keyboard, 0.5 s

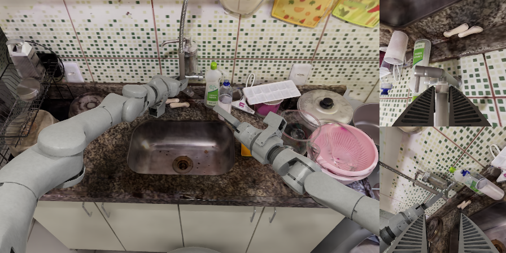R 90 769 655, -53 24 81, 53 84 10, 68. L -53 813 872, 39 48 78, -90 1 44, 30. Camera 1030, -2 79 62, 100 3 0

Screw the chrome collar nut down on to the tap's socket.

R> z2 L> z16
